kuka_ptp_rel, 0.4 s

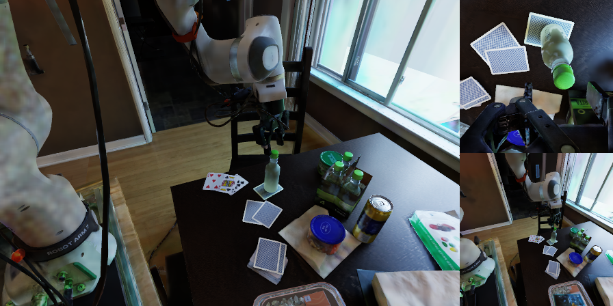R joints -17 17 20 -127 -30 140 102, 554 -7 186, 3 -22 -98, 97 25 -2, 60. Camera 155 -425 624, 39 67 -63, 85 -53 -3

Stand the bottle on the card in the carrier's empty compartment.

PTP_REL {A1 0.58, A2 1.52, A3 -0.76, A4 0.33, A5 -1.01, A6 0.91, A7 0.65}
GRIP(59.6)
